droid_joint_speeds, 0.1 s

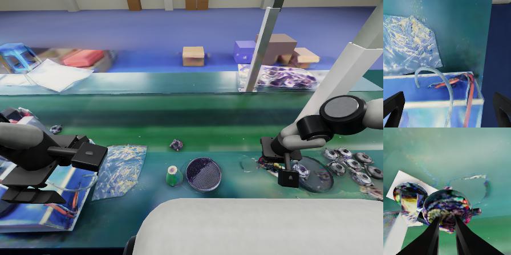R joints -90 70 -106 -122 -47 -23 -45, 334 -195 91, 17 -2 -98, 12 99 0, 16. L joints -94 131 -95 -144 -8 4 -79, 206 327 216, -1 -1 -100, -100 1 1, 89. Torso joints 560. Base. Camera 64 60 528, 69 1 -72, 1 -100 -1

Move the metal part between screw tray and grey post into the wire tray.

[0.00, 0.00, 0.00, -0.03, 0.00, -0.01, 0.00, 1.00, 0.00, 0.00, 0.00, 0.00, 0.00, 0.00, 0.00, 0.01, 0.000, 0.000, 0.000, 0.00]
